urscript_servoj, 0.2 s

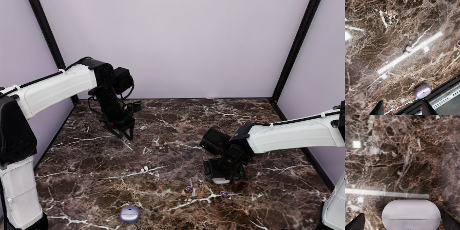R joints 58 99 58 -40 10 49, 215 -155 28, 23 3 -97, 7 -100 -2, 90. L joints -32 109 104 -84 14 -3, 284 180 171, -12 -21 -97, -46 -85 24, 45. Camera -179 13 651, 77 0 -64, 0 -100 -1
servoj([1.0074, 1.7279, 1.0121, -0.6940, 0.1722, 0.8476]) # right
rq_move(14) # right
servoj([-0.5511, 1.8940, 1.8136, -1.4732, 0.2357, -0.0569]) # left
rq_move(135) # left

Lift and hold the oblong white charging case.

servoj([0.9968, 1.7290, 0.9755, -0.6720, 0.1610, 0.8391]) # right
rq_move(46) # right
rq_move(137) # left
